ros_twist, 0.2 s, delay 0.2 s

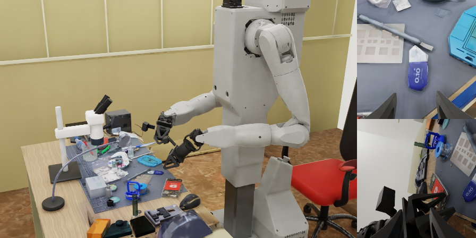R 437 -41 135, 47 87 -14, 14 -23 -96, 31. L 443 57 47, 61 -36 -71, -55 -83 -5, 45. Camera 1055 1679 908, -36 -87 -34, -92 38 0

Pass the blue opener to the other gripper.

right_twist: {linear: {x: 0.000, y: 0.002, z: 0.000}, angular: {x: 0.00, y: 0.00, z: 0.00}}
right_gripper: {position: 0.031}
left_twist: {linear: {x: 0.051, y: -0.024, z: -0.066}, angular: {x: 0.00, y: 0.00, z: -0.02}}
left_gripper: {position: 0.046}
